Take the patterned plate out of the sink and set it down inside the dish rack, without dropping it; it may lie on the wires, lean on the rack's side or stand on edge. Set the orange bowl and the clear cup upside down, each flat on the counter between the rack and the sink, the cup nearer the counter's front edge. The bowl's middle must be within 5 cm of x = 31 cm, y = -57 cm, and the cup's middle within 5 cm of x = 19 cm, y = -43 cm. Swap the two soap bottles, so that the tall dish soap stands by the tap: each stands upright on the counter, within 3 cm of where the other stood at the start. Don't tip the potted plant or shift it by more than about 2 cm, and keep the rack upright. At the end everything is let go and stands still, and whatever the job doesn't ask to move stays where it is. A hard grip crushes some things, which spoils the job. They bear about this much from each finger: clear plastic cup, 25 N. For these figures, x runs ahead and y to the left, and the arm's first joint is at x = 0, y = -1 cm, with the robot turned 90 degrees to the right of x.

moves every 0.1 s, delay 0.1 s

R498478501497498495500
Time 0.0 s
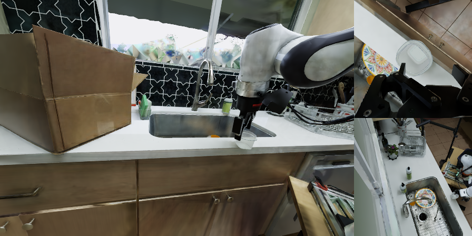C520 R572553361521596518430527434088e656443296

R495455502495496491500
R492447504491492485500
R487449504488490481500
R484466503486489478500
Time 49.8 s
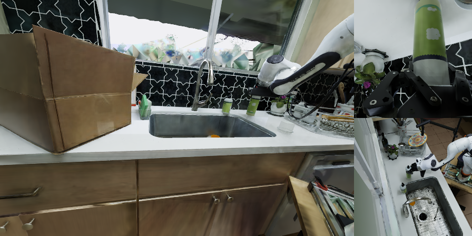C520 R654528484532567567410500544061e651449333

R500501498
R500504498
R500505499
R500504499
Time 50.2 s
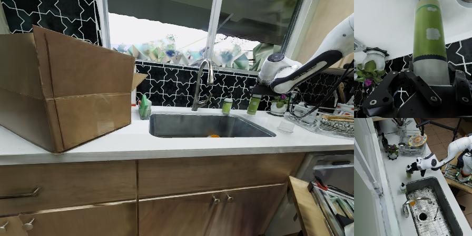C520 R654526483533567566410500544061e652449332

R500502500
hold
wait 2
R494494514501498500490
R490488527501496500490
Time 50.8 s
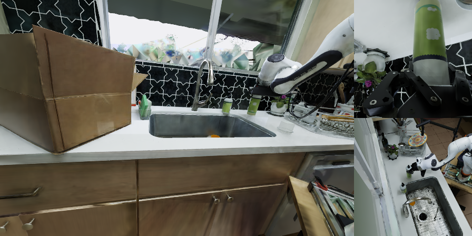C520 R654527483532568566410500544061e652449332

R489488529501496500490
R487487540501495499490
R486489547501495499490
R484489554502494499490
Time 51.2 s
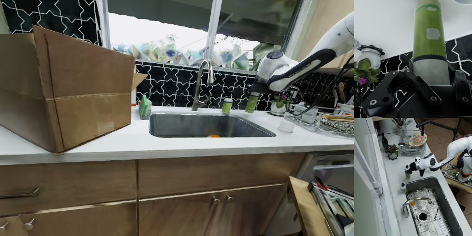C520 R652523488530568567409500541061e651450335

R487492548502495499490
R487500550502495498490
R486507551501494498490
R486510552501494499490
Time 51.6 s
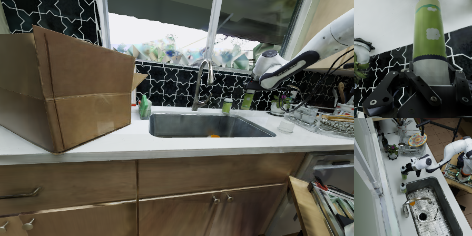C520 R648521498526568568407500536061e649455342

R487510548501495499490
R491514541502496499490
R493516532502497499490
R495517525502498499490
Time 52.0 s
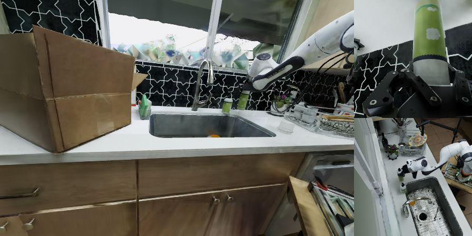C520 R645525508524569568405501533061e647460351

R495515521502498500490
R496512519503498500490
R496508517503498500490
R497507515503498500490
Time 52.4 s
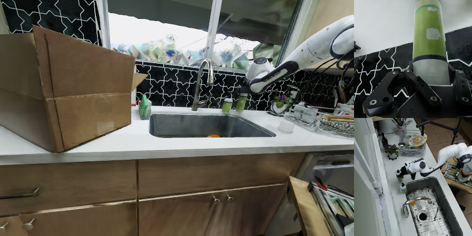C520 R644530511524569568405502532061e646464354

R497507513503498501490
R498508512503499501490
R498509511503499500490
R498507511503499500490
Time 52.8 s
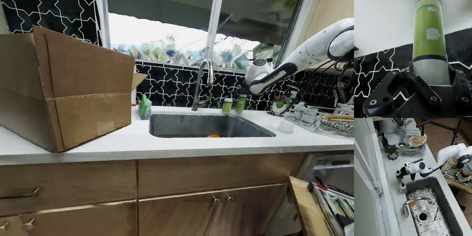C520 R644532512524569568405501531061e646465355

R498504511503499500490
R499501510503499500490
R499500510503499500490
R499500510504499501490
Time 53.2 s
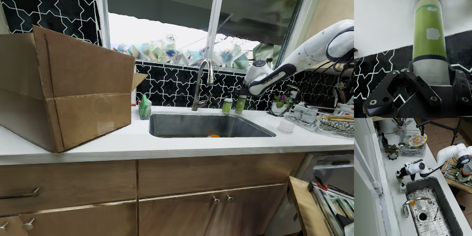C520 R643533512523570568405502531061e646465356

R499500510503499500490
R500500509
R500501507
R500500505
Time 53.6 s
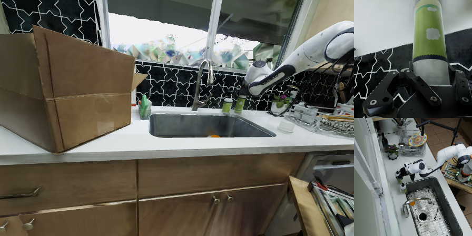C520 R643533513522568569405501530061e646466357

R500500502
hold
hold
R500499499
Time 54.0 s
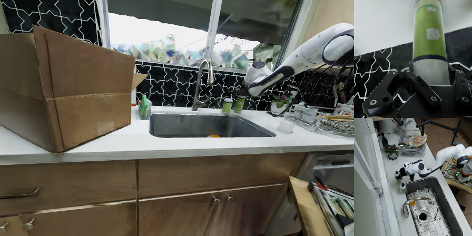C520 R643534515522568570405501530061e646467358

hold
hold
hold
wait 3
R500499498500501500528
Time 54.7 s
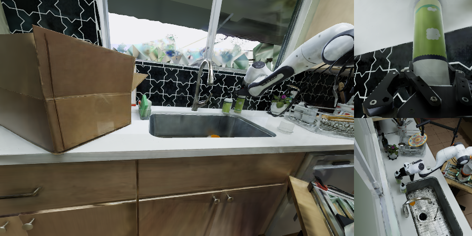C520 R643533515523568570405501530061e646467358

R500499497500501500528
R497491489500500500528
R495486480499500500519
R491478465499500501509
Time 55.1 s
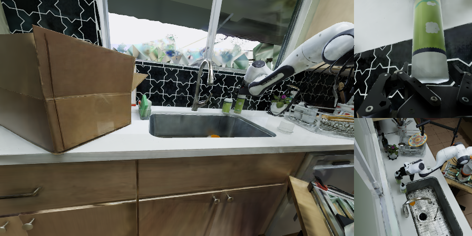C520 R643530515523566571405500530084e645466357

R489474451
R492484447495496495500
R497496446492491488500
R502512451490488483500
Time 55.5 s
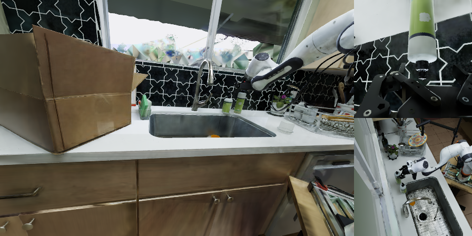C520 R638519509522563574404501527089e646460349

R505521457488485480500
R505525462488484478500
R504525466489483478500
R502524468489483478500
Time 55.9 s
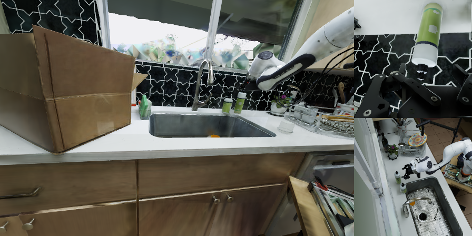C520 R639520500524564573403521513089e647455343

R501523469490482478500
R501523470490482478500
R500523471490482478500
R499523472490482478500
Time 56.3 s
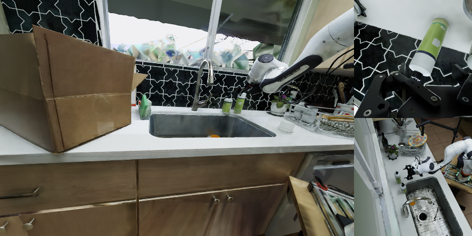C520 R639524495526563573410543495089e648453340

R498524473490481478500
R497524473490481478500
R497525474490481478500
R496525474490482479500
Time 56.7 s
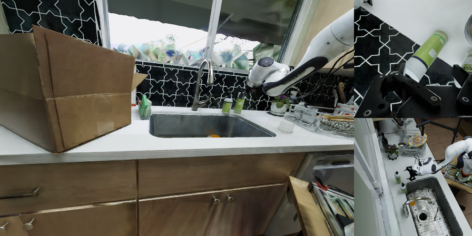C520 R639529491528562573424561477089e648452338

R496525475490482479500
R495525475490482478500
R495526476490481478500
R494527476490482478500
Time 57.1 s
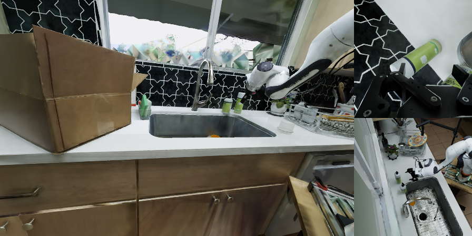C520 R637534487529561574444573461089e648452338

R493528477490482478500
R491529478490482478500
R491530479490483478500
R489532480490483478500
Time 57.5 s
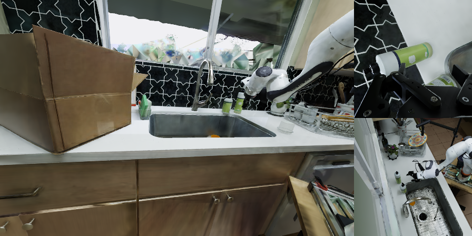C520 R635540483529560574468579448089e647452337

R488534482490483477500
R486538484490484476500
R484541486490484476500
R480545488490484476500
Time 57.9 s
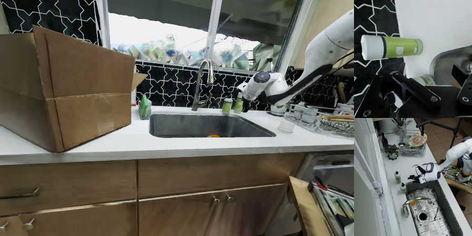C520 R630547480528560575495579439089e645453338

R478547490490484476500
R475549492491485476500
R473549494491485477500
R478539497493489482500
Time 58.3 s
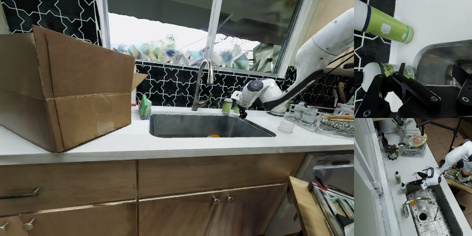C520 R623559477528560575523572434089e641456342

R478538499494489483500
R477539500494488483500
R480536500495489484500
R477540500495489484500
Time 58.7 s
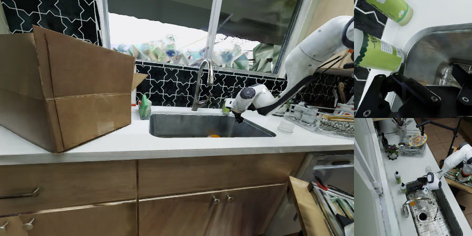C520 R616568476528559575541563435089e636460346

R475542499495488483500
R477539499495489484500
R476542498495488483500
R475544497494487482500
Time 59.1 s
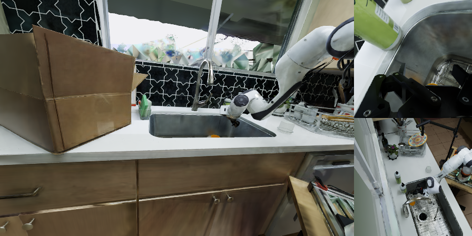C520 R609578476527559576557554438089e631465350

R480538497495489484500
R479541496495488483500
R478543495495487482500
R483535495496490485500
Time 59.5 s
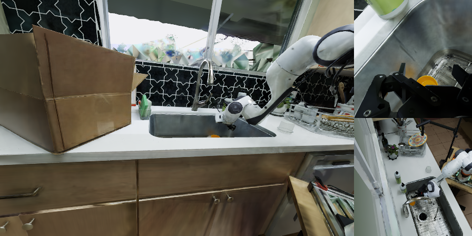C520 R602587475526558577572542445089e626470353

R482537494496488484500
R482538493495487482500
R487532493496490485500
R488532492496490485500
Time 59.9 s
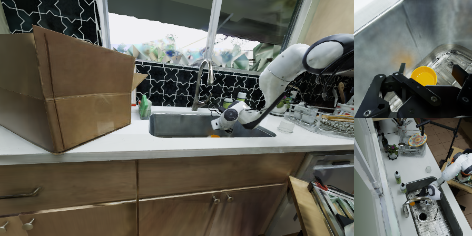C520 R597596474524557579584528453089e622476355

R489530491496490486500
R490528491496490486500
R493524492497492489500
R495521492498493489500
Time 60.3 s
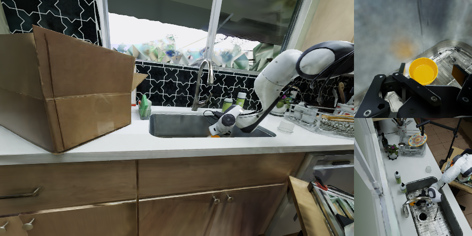C520 R593602472523556579591517462089e619479357

R496520492498494490500
R497519492498495491500
R497518492498495491500
R498518492498496491500
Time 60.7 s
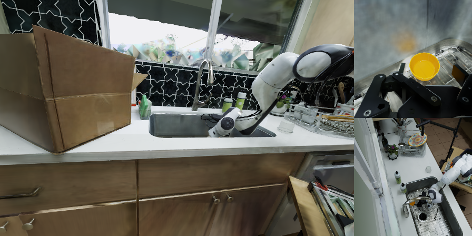C520 R591605471522556580594509468089e617482357

R498518492498496492500
R498517492498496492500
R500515493498497494500
R501512494498499495500
